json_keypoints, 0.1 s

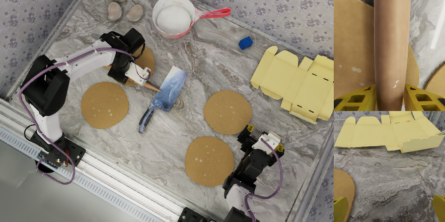R 375 -332 68, 89 -14 -44, -13 -99 5, 93. L 350 222 25, -1 0 -100, -100 -7 1, 28. Camera 104 -94 1062, 18 10 -98, 48 -88 0
{"right": {"points": [268.9, -314.8, 121.1, 382.8, -276.0, 65.3, 367.9, -387.8, 71.4]}, "left": {"points": [350.3, 222.3, 145.0, 326.0, 220.8, 25.1, 373.4, 224.1, 24.9]}}

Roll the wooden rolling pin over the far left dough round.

{"right": {"points": [269.0, -314.8, 121.2, 383.0, -276.0, 65.6, 368.0, -387.9, 71.7]}, "left": {"points": [355.8, 220.7, 142.4, 326.0, 220.1, 22.5, 384.3, 221.8, 22.3]}}
